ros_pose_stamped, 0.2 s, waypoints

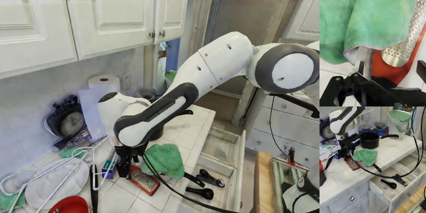R 621 204 23, -23 -5 -97, -28 96 1, 83. Camera 347 535 598, 39 -76 -52, -87 -49 6
pose: {position: {x: 0.6214, y: 0.2038, z: 0.0229}, orientation: {x: 0.141, y: -0.983, z: 0.011, w: 0.117}}
gripper: {position: 0.0835}

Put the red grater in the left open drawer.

pose: {position: {x: 0.6240, y: 0.2086, z: 0.0069}, orientation: {x: 0.059, y: -0.992, z: 0.005, w: 0.108}}
gripper: {position: 0.0833}
